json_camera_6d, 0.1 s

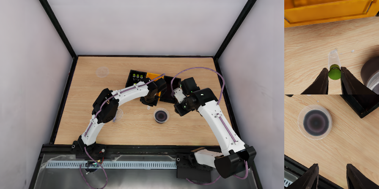R 198 78 829, -15 29 95, 84 -47 28, 35. L 47 59 998, 3 41 91, 95 28 -16, 15. Camera 968, 0 -49 -87
{"right": {"position": [0.198, 0.078, 0.829], "rotation": [-0.528, -0.832, 0.173, 0.837, -0.473, 0.276], "gripper": 0.035}, "left": {"position": [0.047, 0.059, 0.998], "rotation": [0.325, -0.866, 0.380, 0.945, 0.284, -0.163], "gripper": 0.015}}

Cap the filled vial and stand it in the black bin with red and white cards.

{"right": {"position": [0.198, 0.078, 0.829], "rotation": [-0.528, -0.832, 0.173, 0.837, -0.473, 0.276], "gripper": 0.036}, "left": {"position": [0.033, 0.086, 1.019], "rotation": [0.329, -0.819, 0.471, 0.943, 0.313, -0.114], "gripper": 0.000}}
